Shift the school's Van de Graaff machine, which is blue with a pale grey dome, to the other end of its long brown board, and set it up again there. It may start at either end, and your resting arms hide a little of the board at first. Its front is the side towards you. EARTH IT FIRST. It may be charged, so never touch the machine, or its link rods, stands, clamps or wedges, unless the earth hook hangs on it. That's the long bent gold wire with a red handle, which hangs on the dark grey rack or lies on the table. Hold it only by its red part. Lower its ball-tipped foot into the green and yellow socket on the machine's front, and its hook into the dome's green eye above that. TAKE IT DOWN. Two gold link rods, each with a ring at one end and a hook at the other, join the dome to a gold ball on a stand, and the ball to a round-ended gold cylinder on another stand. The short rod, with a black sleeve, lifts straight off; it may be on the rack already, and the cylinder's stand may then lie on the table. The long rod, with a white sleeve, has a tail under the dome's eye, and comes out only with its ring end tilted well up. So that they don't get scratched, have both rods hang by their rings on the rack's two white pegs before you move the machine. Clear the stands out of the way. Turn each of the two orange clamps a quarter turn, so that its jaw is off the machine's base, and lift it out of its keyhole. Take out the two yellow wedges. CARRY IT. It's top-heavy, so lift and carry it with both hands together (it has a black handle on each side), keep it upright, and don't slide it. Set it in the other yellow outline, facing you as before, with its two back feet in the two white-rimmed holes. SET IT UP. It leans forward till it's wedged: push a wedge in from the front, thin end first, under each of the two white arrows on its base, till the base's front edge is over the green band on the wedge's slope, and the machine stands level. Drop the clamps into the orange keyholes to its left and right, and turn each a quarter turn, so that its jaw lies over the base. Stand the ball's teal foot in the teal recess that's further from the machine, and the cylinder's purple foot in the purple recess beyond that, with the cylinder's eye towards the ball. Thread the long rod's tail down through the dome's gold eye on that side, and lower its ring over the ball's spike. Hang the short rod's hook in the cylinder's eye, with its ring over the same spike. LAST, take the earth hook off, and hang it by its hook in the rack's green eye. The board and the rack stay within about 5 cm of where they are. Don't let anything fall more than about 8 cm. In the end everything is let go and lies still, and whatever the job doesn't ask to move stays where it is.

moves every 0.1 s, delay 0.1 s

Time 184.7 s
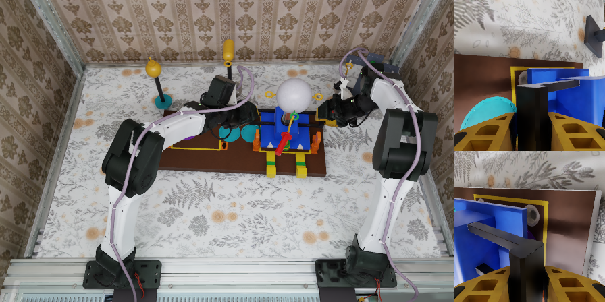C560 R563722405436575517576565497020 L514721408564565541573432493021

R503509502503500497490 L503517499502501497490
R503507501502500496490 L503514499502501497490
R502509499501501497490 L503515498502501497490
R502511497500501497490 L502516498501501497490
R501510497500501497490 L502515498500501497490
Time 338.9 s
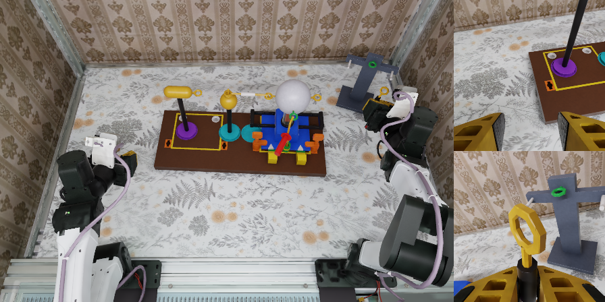C560 R588683394484524596594535507010 L428693363520544588598500478040

R459477471491512529490 L505493501504504500500
R462476477492513529490 L503493501503503500500
R465472485494513528490 L502494502503502500500
R467467488497514528490 L500495502
R467468492498514528490 L500495502
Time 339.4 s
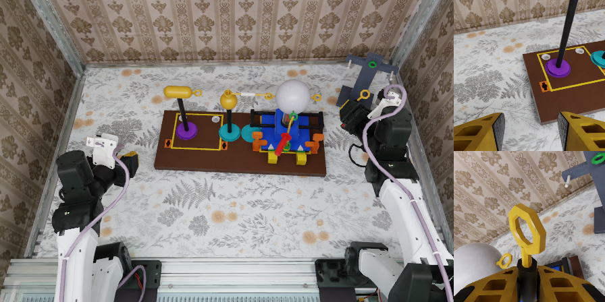C560 R570676387483529594580560496010 L429693363524543587597500474040

R466471494498514529490 L499496502
R465470495498514529490 L499497502
R464471497498514530490 L499498501
R461474500498514530490
R460476501499514531490
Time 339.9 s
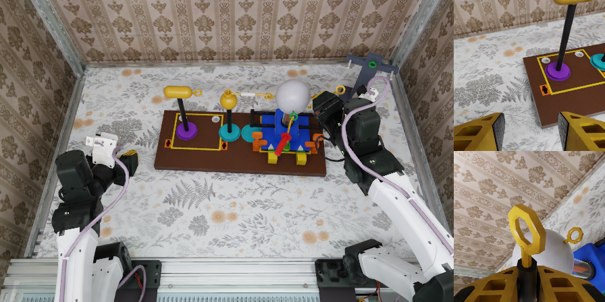C560 R550667385481529594555582486010 L429691363524541588596501474040

R455478504499513531490
R451478507500513531490
R446480513501511530490
R442482517502510529490
R442485522503509526490
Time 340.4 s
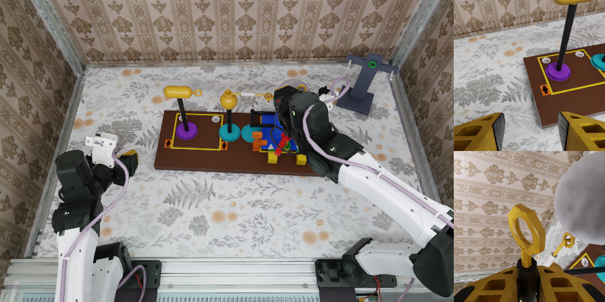C560 R526666388479531593527593475010 L429691363524541588597501474040

R441487524504508524490
R441490526504508522490
R441493526503507521490
R441494525503506519490
R442495524503505518490
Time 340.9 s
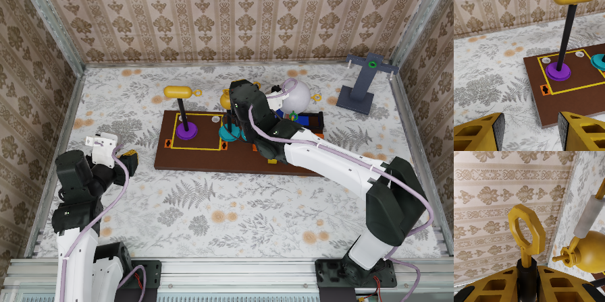C560 R499672399478531593507595470010 L429691363524541588597501474040

R457503517502504512490
R471511511501503506490
R488506504501503504490
R494494501503503504490
R497484499504503505490
